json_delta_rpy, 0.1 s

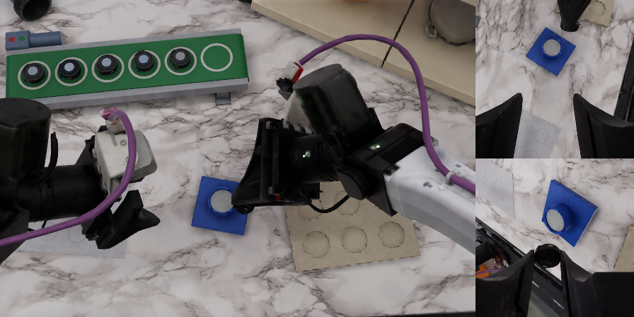R 263 -1 83, 15 65 -74, 13 -76 -64, 30. L 241 129 131, 30 -79 -54, -92 -39 7, 55. Camera 23 18 853, 35 0 -94, 3 -100 1

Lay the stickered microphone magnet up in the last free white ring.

{"right": {"position": {"x": -0.7, "y": -3.7, "z": 2.0}, "rotation": {"roll": 3.8, "pitch": 1.0, "yaw": -0.5}, "grip": 0.21}, "left": {"position": {"x": 0.0, "y": -11.1, "z": 1.0}, "rotation": {"roll": -2.7, "pitch": -1.4, "yaw": -0.9}, "grip": 0.65}}
